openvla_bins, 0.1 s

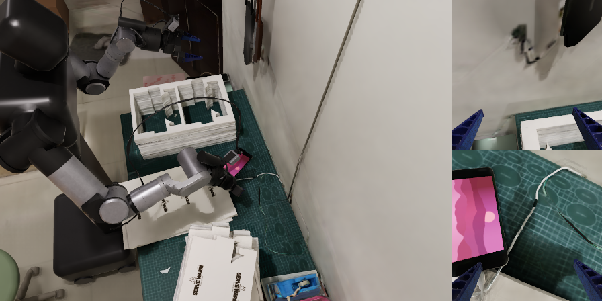R 31 119 1267, 49 16 86, 68 55 -48, 103. L -106 -408 1313, 96 6 28, 11 83 -54, 103. Camera 1201, 0 -53 -84

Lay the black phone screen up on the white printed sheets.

127 115 137 126 118 127 255 128 128 128 128 128 128 255
